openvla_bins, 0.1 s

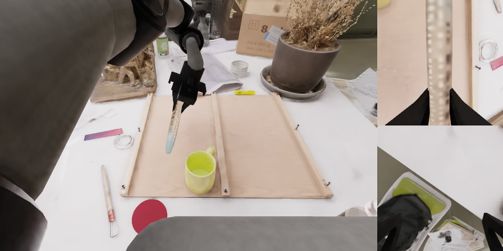R 584 -94 350, 1 69 72, -64 -55 54, 89. L -31 -49 550, -35 79 51, -94 -30 -17, 20. Base. Camera 503, -1 -69 -72

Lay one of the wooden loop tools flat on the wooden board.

128 128 128 128 128 128 253 128 128 128 128 128 128 0 129 124 128
